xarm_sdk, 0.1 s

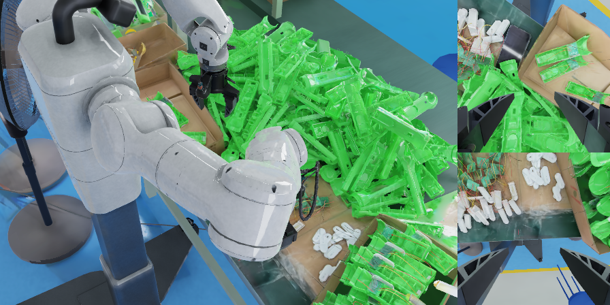R 234 -290 178, 0 0 -100, -7 -100 -1, 89. L 365 156 155, 0 2 -100, -51 86 2, 83. Camera -205 -829 1141, 37 59 -71, 85 -53 0
right.set_servo_cartesian([233.6, -290.2, 178.0, -179.7, -0.3, -3.8])
right.set_gripper_position(840)
left.set_servo_cartesian([364.9, 155.8, 155.5, 178.9, 0.9, -149.2])
left.set_gripper_position(790)

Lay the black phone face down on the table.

right.set_servo_cartesian([233.6, -290.1, 178.2, -179.7, -0.2, -3.8])
right.set_gripper_position(850)
left.set_servo_cartesian([332.5, 103.1, 132.5, 177.4, 1.1, -161.2])
left.set_gripper_position(806)
